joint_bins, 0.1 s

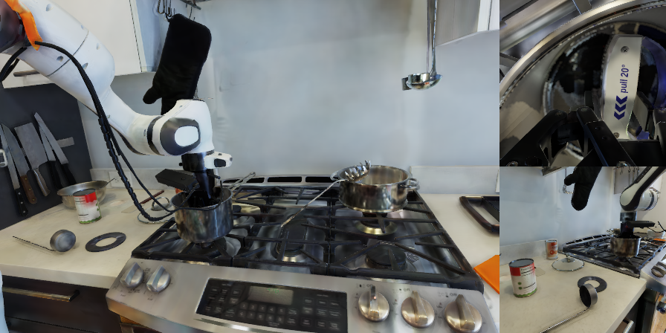R joints 3 0 -1 -132 1 133 9, 509 18 62, -2 0 -100, 13 99 0, 44. Camera -10 -569 426, 76 60 -25, 60 -79 -9

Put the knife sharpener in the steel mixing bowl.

128 128 128 127 127 129 129 11
